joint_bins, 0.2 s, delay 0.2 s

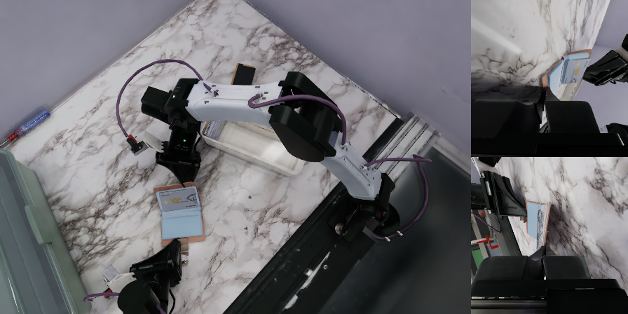R joints 23 135 107 -59 -50 -24, 349 -27 45, -28 73 -62, 63 -35 -69, 0. L joints -30 93 16 43 6 -86, 269 93 12, 65 -50 -57, 45 -34 82, 0. Camera 149 3 752, 21 -22 -95, -72 -69 0

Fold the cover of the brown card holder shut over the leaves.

130 109 97 164 129 156 0 128 128 128 128 128 128 0
